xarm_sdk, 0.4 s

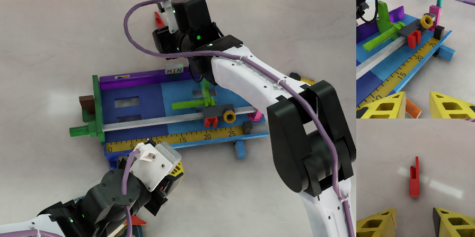R 569 -28 46, 68 30 -67, 41 -91 0, 33. L 257 -22 93, 65 -64 -40, -70 -71 0, 22. Camera 3 2 859, 40 -5 -91, -3 -100 4
right.set_servo_cartesian([569.2, -28.0, 46.4, -179.9, -47.9, 23.8])
right.set_gripper_position(305)
left.set_servo_cartesian([257.3, -21.8, 92.7, -179.7, -66.5, -44.7])
left.set_gripper_position(201)

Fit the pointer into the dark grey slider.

right.set_servo_cartesian([578.1, -24.9, 40.7, -179.4, -48.2, 23.5])
right.set_gripper_position(309)
left.set_servo_cartesian([257.2, -21.9, 92.6, -179.7, -66.5, -44.7])
left.set_gripper_position(195)
